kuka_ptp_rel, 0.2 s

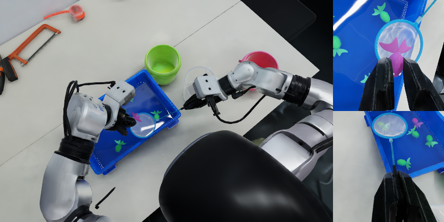R joints 11 -73 -9 -30 47 19 46, 211 -140 153, 33 75 -57, 92 -39 1, 4. L joints -93 33 -67 18 -37 65 -68, 282 2 143, -21 -42 -88, -94 -16 30, 14. Camera 96 39 726, 24 -21 -95, -66 -75 0

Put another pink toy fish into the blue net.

R: GRIP(0.0)
L: PTP_REL {A1 0.82, A2 -0.46, A3 0.51, A4 -0.76, A5 -0.29, A6 0.69, A7 1.36}
L: GRIP(7.0)
